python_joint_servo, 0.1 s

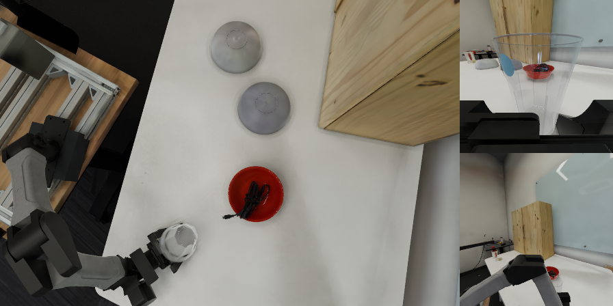R joints -42 151 81 -4 -86 -73, 421 -152 9, 68 73 -6, 73 -68 -1, 70. Camera 527 -3 916, -4 14 -99, 97 23 0
arm.servo_j([-0.729, 2.630, 1.414, -0.064, -1.508, -1.271])
arm.gripper.move(0.070)

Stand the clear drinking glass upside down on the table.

arm.servo_j([-0.731, 2.630, 1.419, -0.061, -1.514, -1.274])
arm.gripper.move(0.066)
